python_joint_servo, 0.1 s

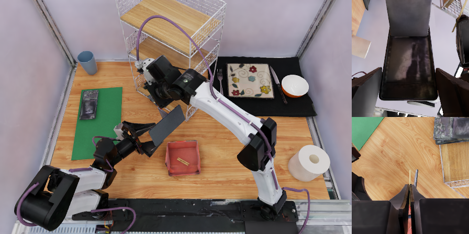R joints 50 119 126 -56 2 6, 332 92 241, 44 48 -76, 71 -71 -3, 1. L joints -21 70 3 65 27 -116, 236 99 181, 66 -75 -4, 36 28 89, 75. Camera -162 5 971, 51 2 -86, 1 -100 -2
right.servo_j([0.880, 2.072, 2.200, -0.983, 0.029, 0.100])
right.gripper.move(0.001)
left.servo_j([-0.368, 1.228, 0.059, 1.132, 0.476, -2.018])
left.gripper.move(0.075)

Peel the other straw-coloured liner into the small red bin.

right.servo_j([0.874, 2.078, 2.216, -0.975, 0.034, 0.074])
right.gripper.move(0.000)
left.servo_j([-0.367, 1.226, 0.063, 1.141, 0.474, -2.018])
left.gripper.move(0.034)
